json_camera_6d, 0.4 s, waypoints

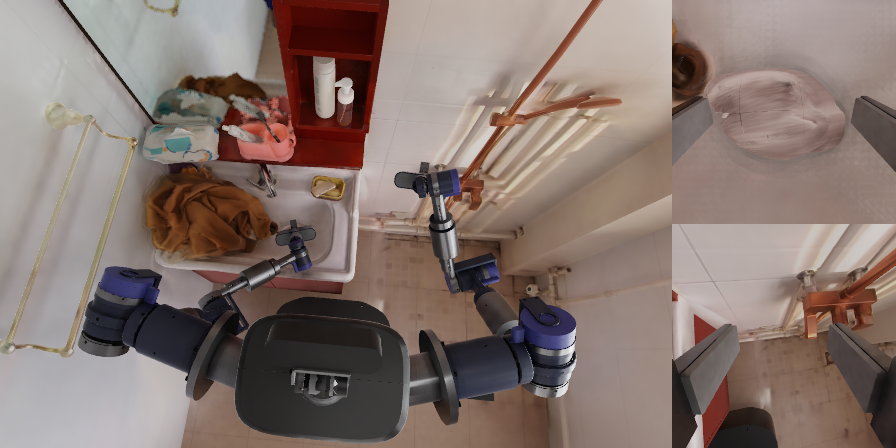R 292 -152 1241, 24 -18 95, 96 16 -21, 57. L -179 26 1626, -12 -16 98, 98 -20 9, 90. Camera 1198, 1 -33 -94
{"right": {"position": [0.292, -0.152, 1.241], "rotation": [0.113, -0.970, -0.217, 0.964, 0.160, -0.211], "gripper": 0.057}, "left": {"position": [-0.179, 0.026, 1.626], "rotation": [-0.179, -0.968, -0.176, 0.976, -0.197, 0.089], "gripper": 0.090}}

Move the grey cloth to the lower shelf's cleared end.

{"right": {"position": [0.292, -0.152, 1.241], "rotation": [0.114, -0.970, -0.217, 0.964, 0.160, -0.211], "gripper": 0.056}, "left": {"position": [-0.186, 0.019, 1.635], "rotation": [-0.258, -0.948, -0.188, 0.952, -0.283, 0.120], "gripper": 0.090}}
